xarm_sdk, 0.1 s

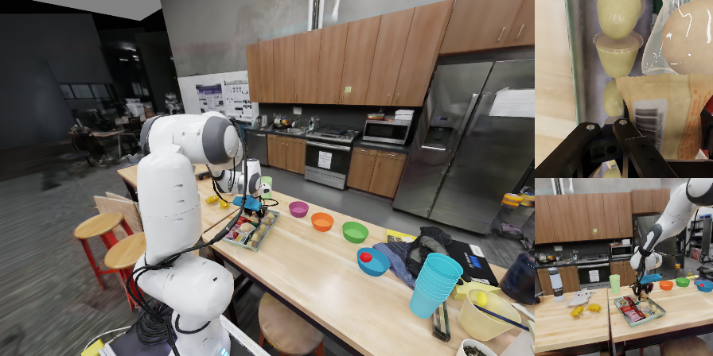R 485 152 72, -1 1 -100, -9 100 1, 48. Camera -127 -335 701, 75 49 -44, 52 -85 -5
arm.set_servo_cartesian([485.4, 152.2, 72.1, 179.5, -0.7, -174.7])
arm.set_gripper_position(465)

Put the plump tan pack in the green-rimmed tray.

arm.set_servo_cartesian([495.0, 151.8, 64.8, 179.8, -0.1, -173.2])
arm.set_gripper_position(580)
